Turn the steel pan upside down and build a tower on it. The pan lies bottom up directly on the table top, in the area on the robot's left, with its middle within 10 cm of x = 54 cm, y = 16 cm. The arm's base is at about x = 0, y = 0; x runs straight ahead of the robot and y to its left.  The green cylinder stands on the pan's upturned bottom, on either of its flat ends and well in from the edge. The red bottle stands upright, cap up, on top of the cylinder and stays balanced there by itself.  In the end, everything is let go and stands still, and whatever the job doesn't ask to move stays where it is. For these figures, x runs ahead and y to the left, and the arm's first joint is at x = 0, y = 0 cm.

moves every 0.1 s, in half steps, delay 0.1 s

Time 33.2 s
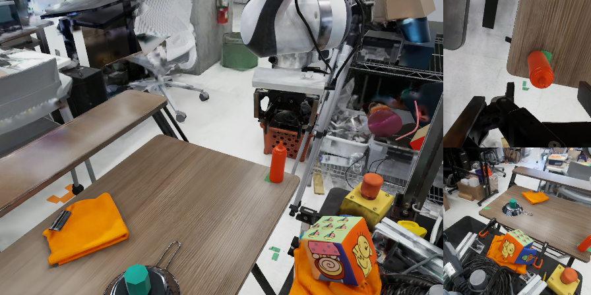C534 R532607421500600499404501529072e559469333

R500506506
R500504504
R500502504
hold
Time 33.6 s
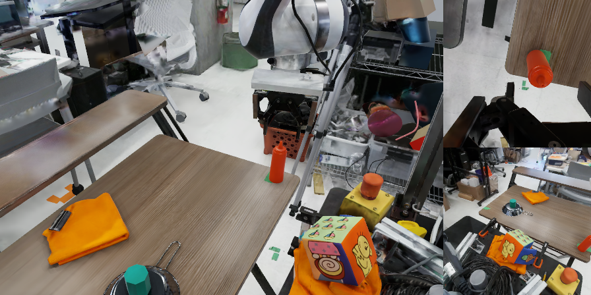C534 R531607422500600499404501529072e558470333

hold
hold
hold
hold
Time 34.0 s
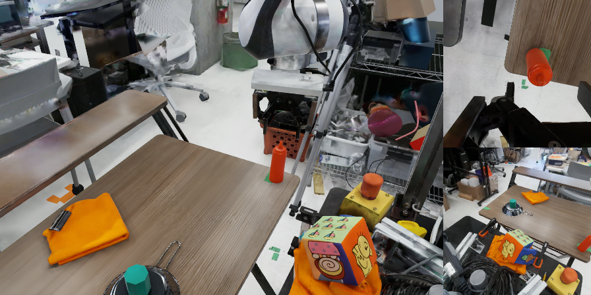C534 R531608422500600500404500528072e557470333

R501516496
R500534494
R503552493
R505566493
R507570494
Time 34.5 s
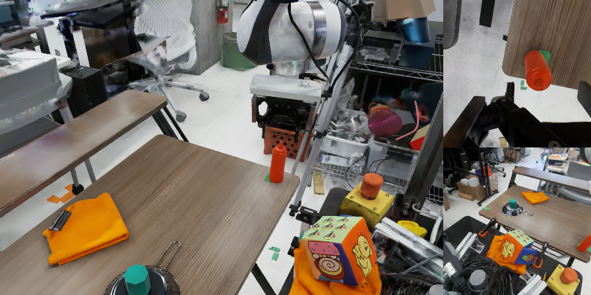C534 R531611422500600500404500529072e556472335

R505570498
R504556500
R501544503
R500524506
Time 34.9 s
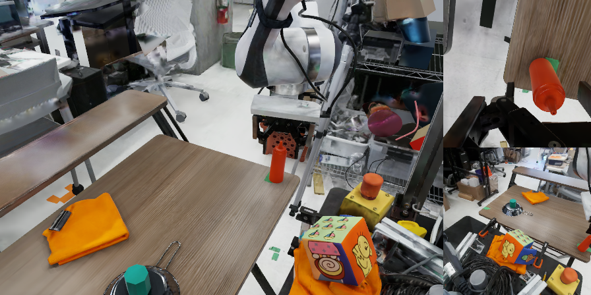C534 R532621421501600500404501529072e552476338

R497510507
R498502506
R496498505
R497500503
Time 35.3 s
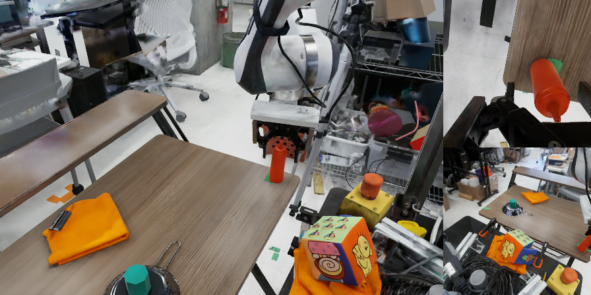C534 R532624421501600500404501529072e551478339

hold
hold
hold
hold
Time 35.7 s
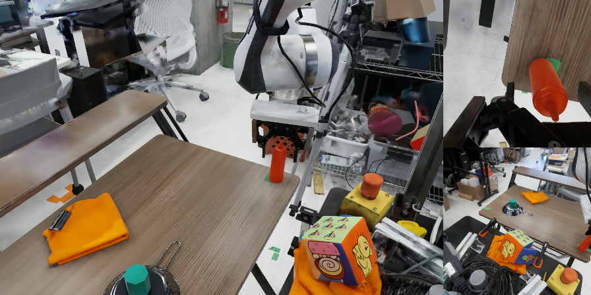C534 R532624421500600500404500529072e551478340

hold
hold
R500500500500500500460
R500500500500500500460
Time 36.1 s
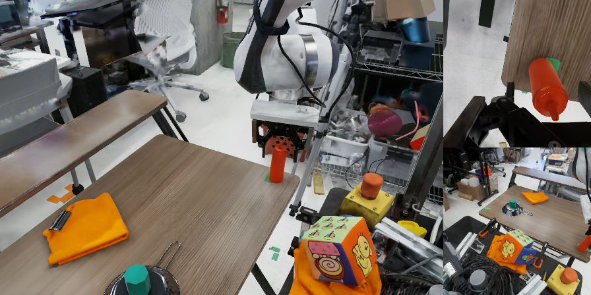C534 R532624422500600500404500529070e551478340

R500500500500500500460
R500500500500500500460
R500500500500500500460
R500500500500500500460
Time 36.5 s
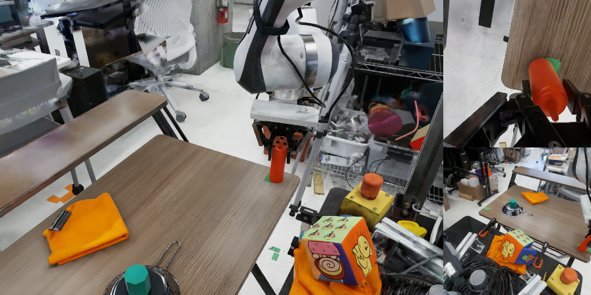C534 R532624422500600500404500529037e551478340

R501500498500500500467
R501500498500500500467
R501500498500500500467
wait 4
R500478496
R498456495
R477424470
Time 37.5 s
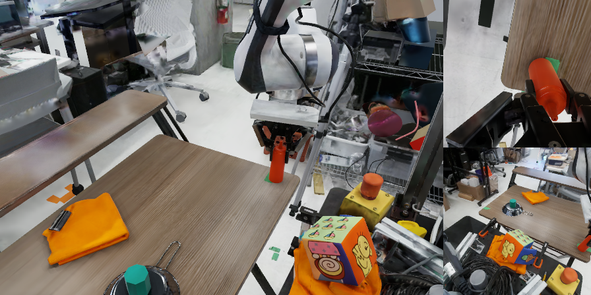C534 R531623422500600500404500529033e552477339

R457394443
R431392404
R413400372
R409422351
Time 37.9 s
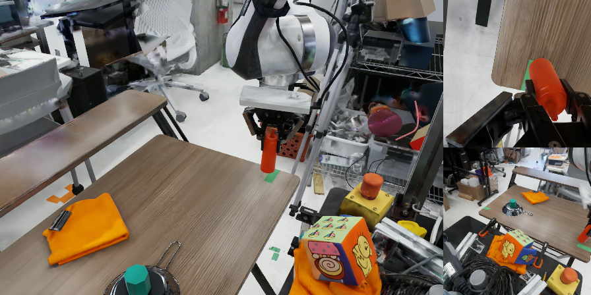C534 R523612417500600502404499527033e554472332

R411438345
R414452348
R416460353497504497490
R416468358497504497490
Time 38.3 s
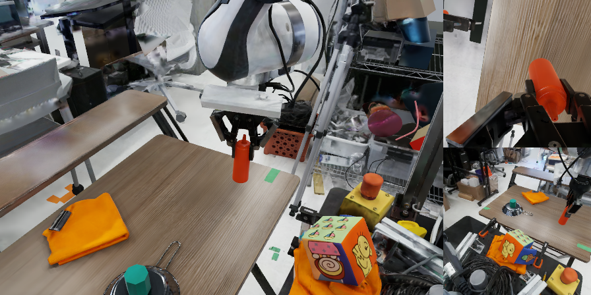C534 R505604397499600501404498526033e557465321

R416472360497504497490
R413476361497504497490
R413480363497504497490
R410484364497504497490
